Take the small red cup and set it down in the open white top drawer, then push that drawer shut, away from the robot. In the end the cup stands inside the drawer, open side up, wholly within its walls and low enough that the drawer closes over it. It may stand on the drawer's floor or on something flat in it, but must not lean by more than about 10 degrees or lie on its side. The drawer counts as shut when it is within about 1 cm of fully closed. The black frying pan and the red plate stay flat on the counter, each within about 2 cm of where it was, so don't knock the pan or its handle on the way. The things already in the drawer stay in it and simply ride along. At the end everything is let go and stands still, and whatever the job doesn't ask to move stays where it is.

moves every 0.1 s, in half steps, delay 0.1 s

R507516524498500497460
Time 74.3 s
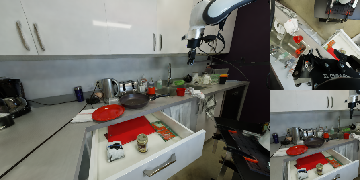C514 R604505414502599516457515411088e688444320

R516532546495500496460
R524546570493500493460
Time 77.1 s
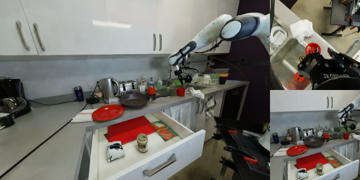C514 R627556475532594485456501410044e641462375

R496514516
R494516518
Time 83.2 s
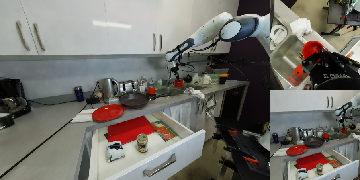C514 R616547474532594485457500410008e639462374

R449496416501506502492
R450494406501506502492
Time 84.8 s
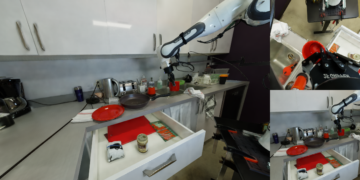C514 R584545430532593485443506418008e640451355

R453502407503512505492
R450508406501512506492
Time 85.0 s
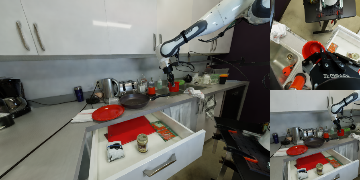C514 R580545424532593485441508419008e640451353

R446514404501514506492
R448518407500514507492
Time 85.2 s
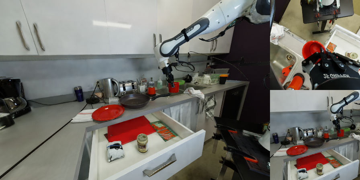C514 R576545418533593485440509421008e640450351

R447524408500514507492
R448530410500514507492
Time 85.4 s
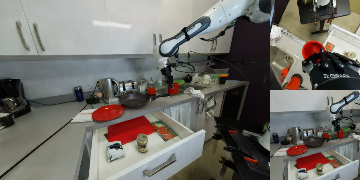C514 R572546412533593485437510423008e640450350

R450532414501514509492
R450540414501514506492
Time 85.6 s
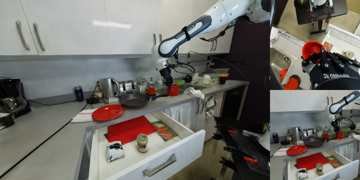C514 R568548407532593485435510424008e639450349

R450544414501514506492
R450548418500512507492
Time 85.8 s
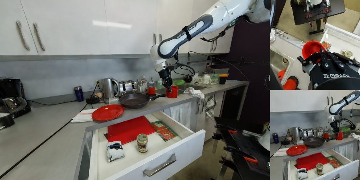C514 R564551400532594485433511427008e638450348

R448552419500512507492
R449556421499514505492
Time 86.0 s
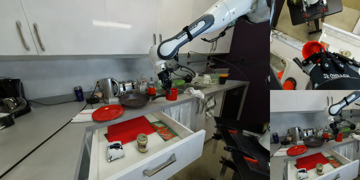C514 R561554395531594485432511428008e637451347

R450556422499514505492
R448558422500514504492
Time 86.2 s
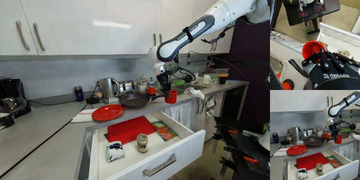C514 R558557391531594485430512429008e636451346

R448558422500514504492
R449556424499512505492
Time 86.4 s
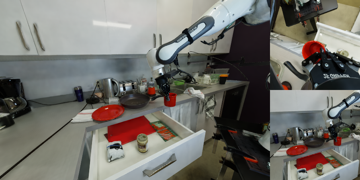C514 R555561386530594486429513431008e633452346

R449556421498512504492
R449556421498512504492
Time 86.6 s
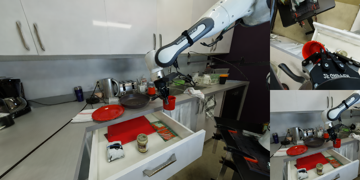C514 R551564381530594486427513433008e631453345

R449554424498512504492
R446556423498512504492
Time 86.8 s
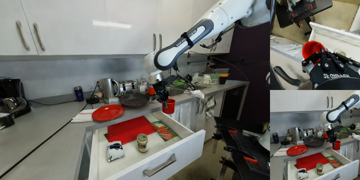C514 R548568376530594486426514434008e629454345

R443556422498512504492
R444552427498512504492
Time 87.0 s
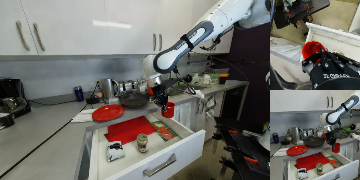C514 R545572371530594486425514435008e626456344

R444558427498510504492
R443562429496508505492
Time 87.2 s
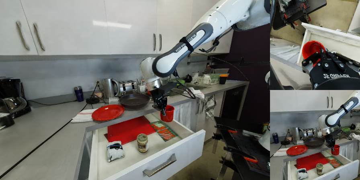C514 R541577365530594486424515437008e623458343

R448564433496508505492
R451572439495506503492
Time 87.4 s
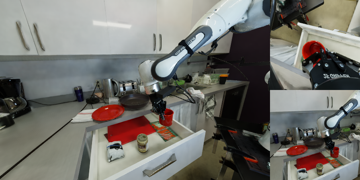C514 R538580361529595486423515437008e620459343

R455580445495506503492
R457582449495506503492
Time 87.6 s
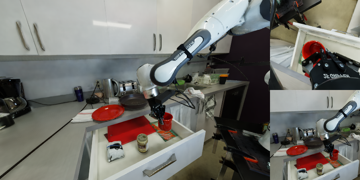C514 R536585357529595486423515437008e617462342

R462590457495506503492
R468594463495506503492
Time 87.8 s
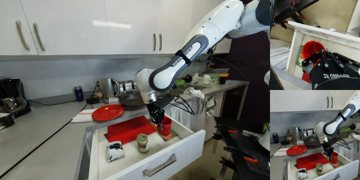C514 R533593354530595486423515437008e613466342

R471592468495506503492
R477594474493506504492
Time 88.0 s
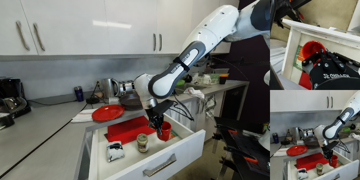C514 R532600353530595486423515437008e609469342

R480596479493506504492
R484588482493506504492
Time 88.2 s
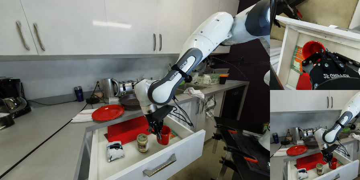C514 R532605352530595486423515438008e607472342

R485580483495506503492
R486572485494506506492
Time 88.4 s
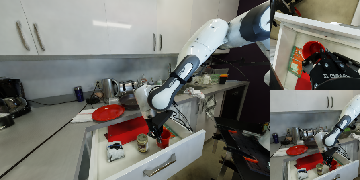C514 R532612352530594486423515438008e605475343

R485556483494506506492
R486544485493504504492
